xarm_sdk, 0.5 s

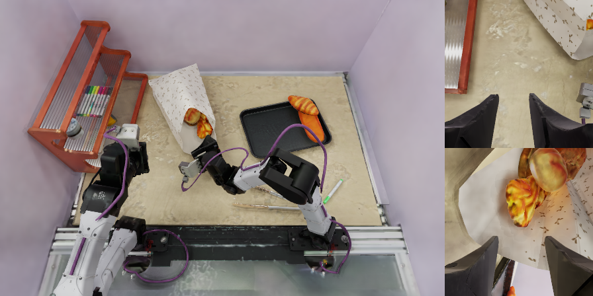R 350 73 63, 81 45 -38, 31 21 93, 51. L 228 284 202, 85 -1 -53, -1 -100 0, 38. Camera -155 24 977, 47 -1 -88, -1 -100 0
right.set_servo_cartesian([350.3, 73.3, 63.2, 112.1, 2.0, 119.6])
right.set_gripper_position(466)
left.set_servo_cartesian([228.4, 284.0, 201.8, 179.8, -58.2, -0.5])
left.set_gripper_position(342)

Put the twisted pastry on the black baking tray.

right.set_servo_cartesian([397.1, 90.8, 48.1, 112.2, 2.5, 121.0])
right.set_gripper_position(467)
left.set_servo_cartesian([228.5, 283.9, 202.0, 179.8, -58.3, -0.5])
left.set_gripper_position(348)
